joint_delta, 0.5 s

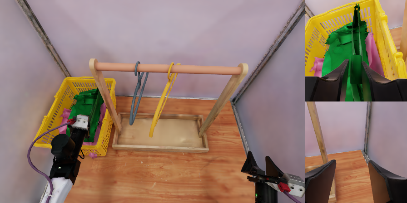R joints -27 23 41 -6 -13 2, 225 -374 380, 95 -22 20, -23 -97 0, 55. L joints 4 63 46 14 5 19, 397 332 294, 100 -1 -7, -3 -95 -32, 23. Camera 50 -1 949, 58 2 -82, 4 -100 0

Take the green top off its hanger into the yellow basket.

R500500500500500500501 L498501500498490505477
